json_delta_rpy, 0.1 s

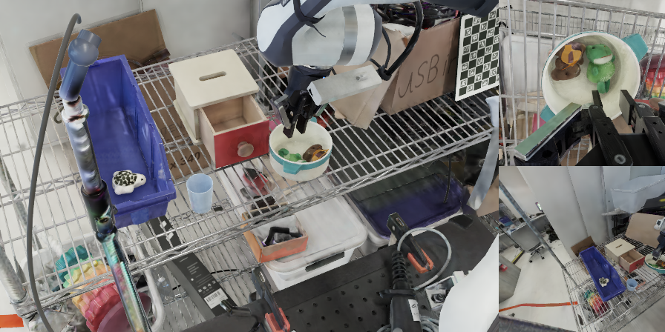R 623 -43 91, 2 14 -99, -19 97 13, 27. Camera -109 351 856, 64 -26 -73, -38 -93 0

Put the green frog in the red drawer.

{"arm": {"position": {"x": 0.1, "y": -0.4, "z": 0.4}, "rotation": {"roll": 0.0, "pitch": 0.0, "yaw": 0.1}, "grip": 0.30}}
